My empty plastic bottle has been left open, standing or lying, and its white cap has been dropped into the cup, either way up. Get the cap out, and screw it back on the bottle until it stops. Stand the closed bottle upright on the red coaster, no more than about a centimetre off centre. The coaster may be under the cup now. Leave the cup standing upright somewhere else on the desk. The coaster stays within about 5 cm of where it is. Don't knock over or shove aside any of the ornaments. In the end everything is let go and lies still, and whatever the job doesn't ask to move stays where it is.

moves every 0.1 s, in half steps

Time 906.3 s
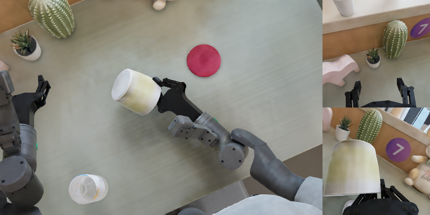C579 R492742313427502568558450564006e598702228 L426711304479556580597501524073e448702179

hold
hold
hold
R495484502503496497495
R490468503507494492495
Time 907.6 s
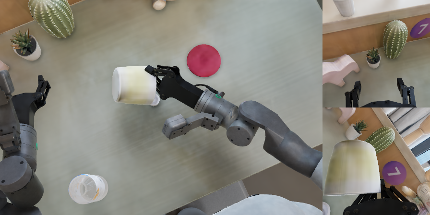C579 R488732316415508551522416549006e608699240 L426711304479556580597501524073e448702179

R497492509525484477495
R495492509524484474495
R496490511526484475495
R497488509526482475495
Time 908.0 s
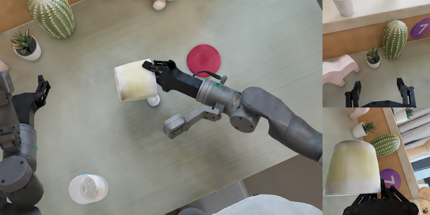C579 R487730318411516543500406534006e611696248 L426711304479556580597501524073e448702179

R497492509526482475495
R497490509525484477495
R497492509525484477495
R497492509526482475495
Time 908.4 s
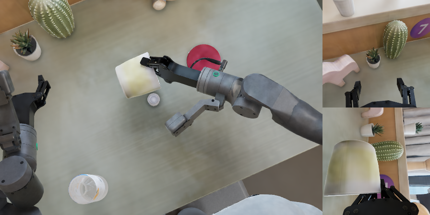C579 R486729320410525535480403515006e613693256 L426711304479556580597501524073e448702179

R497492509526482475495
R497490509526484475495
R497492509526484475495
R497490509525484477495
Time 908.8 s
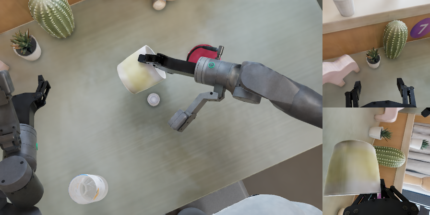C579 R485727321411535530462408494006e613690263 L426711304479556580597501524073e448702179

R498492512525484477495
R499494510526484475495
R499496510526484475495
R497498509525484477495
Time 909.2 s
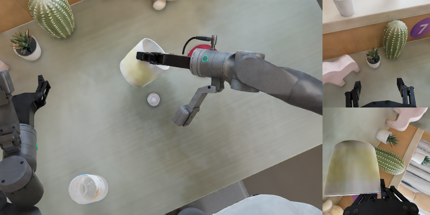C579 R484726323415546526448419472006e612687270 L426711304479556580597501524073e448702179

R498502512525484477495
R498502512526484475495
R499508515526484475495
R497512514526484475495
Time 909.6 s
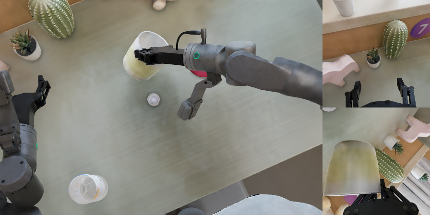C579 R483728324421556526440437451006e609684276 L426711304479556580597501524073e448702179

R499520515526484475495
R496520511525484477495
R496522511525486477495
R496524511526484475495
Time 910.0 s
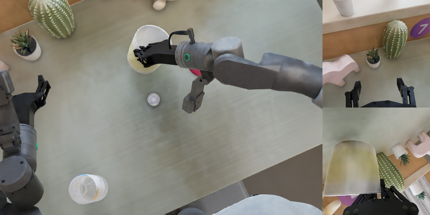C579 R483732326428564528437459434006e605683281 L426711304479556580597501524073e448702179

R496524511524484474495
R497522514523486476495
R497522514525484477495
R498524512526484475495
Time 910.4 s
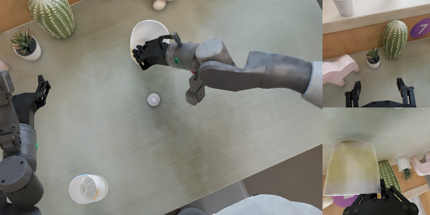C579 R482737328437571532441483421006e600681286 L426711304479556580597501524073e448702179

R499524510523486476495
R497522509522488480495
R499514508513492487495
R501514504504498495495
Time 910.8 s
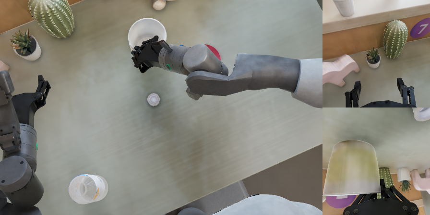C579 R481740329443574535447499415006e596680288 L426711304479556580597501524073e448702179

R502514507
R503518503
R504518501
R504520501
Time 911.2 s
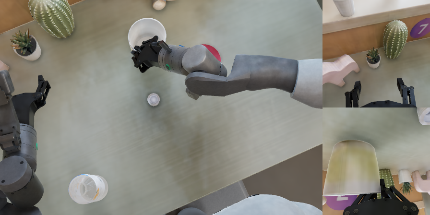C579 R481742330443574536447500415006e596680288 L426711304479556580597501524073e448702179

R504518501
R504512501
R504508501
R504506501
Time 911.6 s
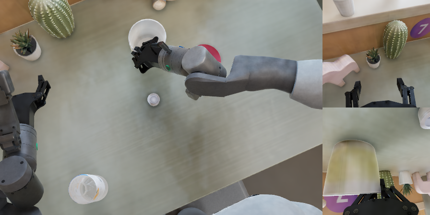C579 R481743330443574536447500415006e596681288 L426711304479556580597501524073e448702179

R504506501
R502504501
R503504499
R503504499
R503504499
R503502499
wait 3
R503502499500500500517
R502502501500500500517
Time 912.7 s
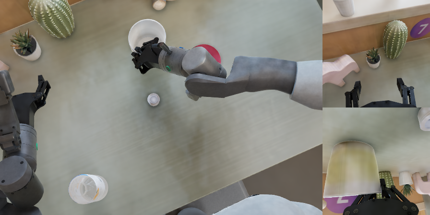C579 R481744330443574536446500416013e596681288 L426711304479556580597501524073e448702179

R501500503500500500513
R499496504
R499496504
R499496504
R499498502
R499480502
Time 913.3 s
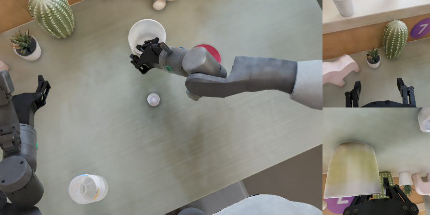C579 R482744330443574536446500416021e596681288 L426711304479556580597501524073e448702179

R499460502
R503442491500504500527
R508436477500508500527
R516468453498510499516
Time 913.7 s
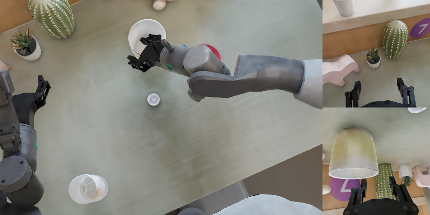C579 R483734327446574539442500418046e598681287 L426711304479556580597501524073e448702179

R524502436497514497500
R530520426495516496500
R511510449496508501500
R511516451496508501500
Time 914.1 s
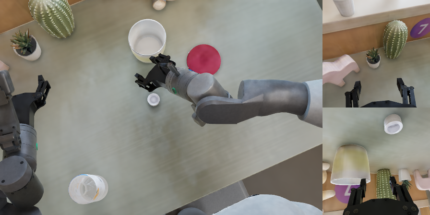C579 R489736317451576543435501424047e600685281 L426711304479556580597501524073e448702179

R520520448496514499500
R518526434494512498500
R513520450496508499500
R510516459496506499500
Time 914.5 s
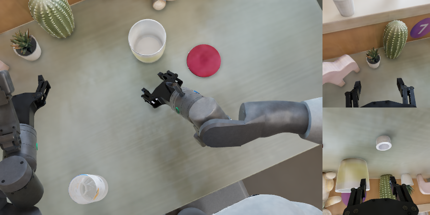C579 R493740308456578545428501430047e601689276 L426711304479556580597501524073e448702179

R510514465498506499500
R507514468498506499500
R505512472
R501508477497502501500
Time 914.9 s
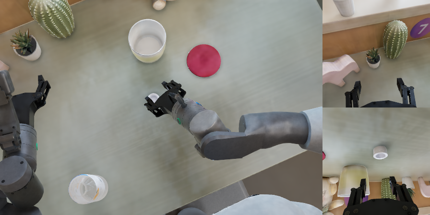C579 R495742304459578546426500433047e601691273 L426711304479556580597501524073e448702179

R502506482498504499500
R504506482
R501506479497502501500
R504506482e501512477
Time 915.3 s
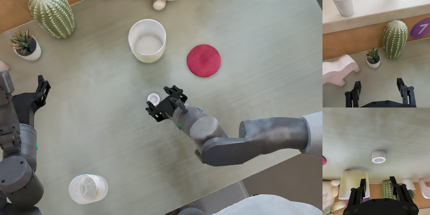C579 R496744301460579547424500435047e601692271 L426711304479556580597501524073e448702179

R503504486e500514477
R498502489
R496498494
R497498497
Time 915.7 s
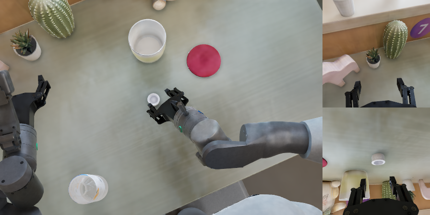C579 R496744300460579547424500435047e602693269 L426711304479556580597501524073e448702179

R497498497
R497498497
R497498497
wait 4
R496514505500502500500
R490530509
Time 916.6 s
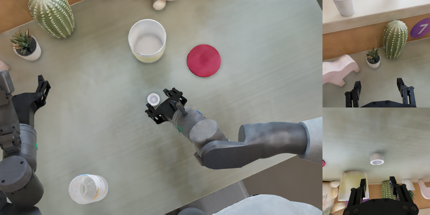C579 R495745300460579547424500435047e601694268 L426711304479556580597501524073e448702179

R490542509
R490538509
R492532510
R496520507501502498500
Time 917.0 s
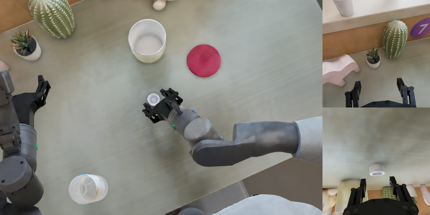C579 R493752302460579547424499435047e599694268 L426711304479556580597501524073e448702179

R498516506e492506493
R496516505
R499520504
R499514504
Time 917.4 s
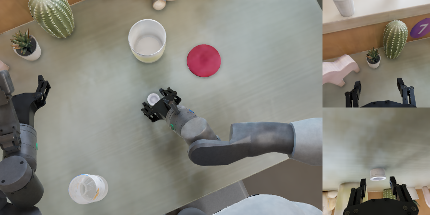C579 R493755303461579547423500436047e598695267 L426711304479556580597501524073e448702179

R499514502
R499514502
R499514504
R497512503
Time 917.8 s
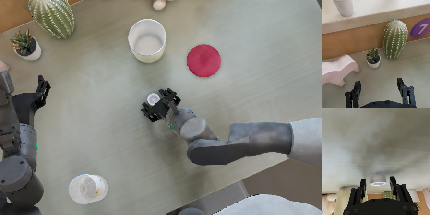C579 R492757303461579547423500436047e597696267 L426711304479556580597501524073e448702179

R497506503
hold
hold
hold
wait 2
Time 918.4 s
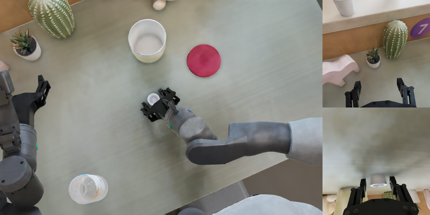C579 R492758304461579547423500436047e597696267 L426711304479556580597501524073e448702179

R500500500500500500460
R500500500500500500460
R500500500500500500467
R500500500500500500471
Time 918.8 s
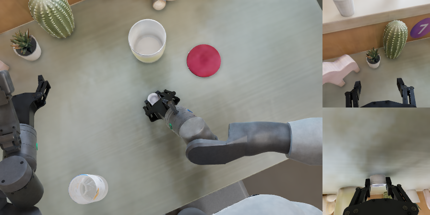C579 R492758304461579547423500436029e596696267 L426711304479556580597501524073e448702179

R500500500500500500471
R502500501500500500471
R502500501
R500500500
R500500500
R502500501
R503500499490506499490
R503498497478514497490
R503494497472520497490
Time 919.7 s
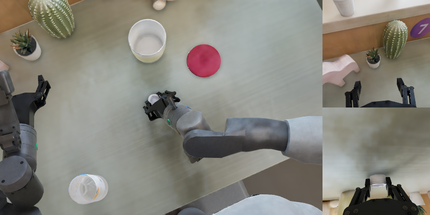C579 R493758303465584541419495442029e594697267 L426711304479556580597501524073e448702179

R503492497470522496490
R503492499468522495490
R501492498467522497490
R501490503469522498490
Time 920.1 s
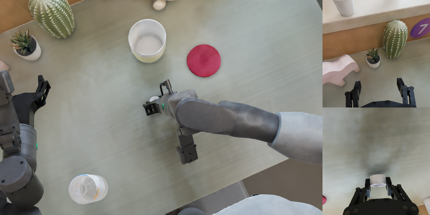C579 R494757301473594523411485457029e588698266 L426711304479556580597501524073e448702179

R501492503470522496490
R501494503470522496490
R499496502468522495490
R505498510471520492490e502440600
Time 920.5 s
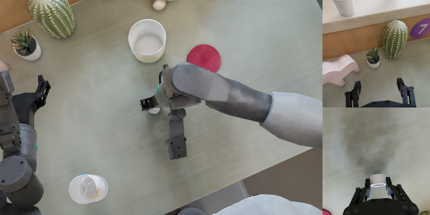C579 R493756299478597502405479477029e584695274 L426711304479556580597501524073e448702179

R511498518475520492490
R506498513472520495490
R506500506470522494490e490464543
R508502509471522492490e488464540
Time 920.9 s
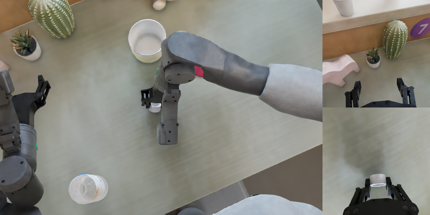C579 R494756298480596482402480497029e582687285 L426711304479556580597501524073e448702179

R507502511470520494490
R506502508470522494490
R501500503468522493490e483474526
R501500503468520493490
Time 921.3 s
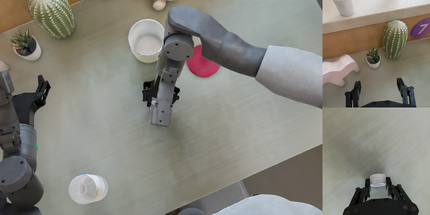C579 R494756298480591465402484515029e579682290 L426711304479556580597501524073e448702179

R502502505470520494490
R502502501470520496490
R504504501470520494490
R504506501470520494490
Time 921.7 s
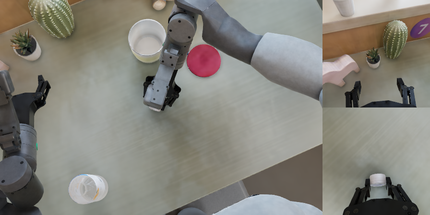C579 R494756298476581447406493532029e575679293 L426711304479556580597501524073e448702179

R503508503472518495490
R505508504485510495519
R504504506497502497519
R498498499500500500516
